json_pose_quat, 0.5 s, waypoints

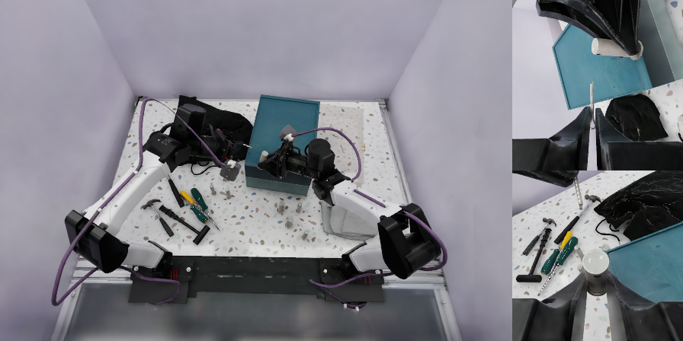R 292 -16 214, 40 91 -13, 88 -42 -21, 19. L 304 52 285, 23 -82 -52, -51 35 -79, 3. Camera -184 -15 979, 50 2 -87, 2 -100 -1
{"right": {"position": [0.292, -0.016, 0.214], "rotation": [0.418, -0.668, -0.341, -0.513], "gripper": 0.019}, "left": {"position": [0.304, 0.052, 0.285], "rotation": [0.033, 0.293, -0.820, 0.491], "gripper": 0.003}}

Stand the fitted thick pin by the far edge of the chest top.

{"right": {"position": [0.291, -0.011, 0.237], "rotation": [0.435, -0.635, -0.354, -0.531], "gripper": 0.000}, "left": {"position": [0.305, 0.050, 0.291], "rotation": [0.028, 0.288, -0.819, 0.495], "gripper": 0.000}}
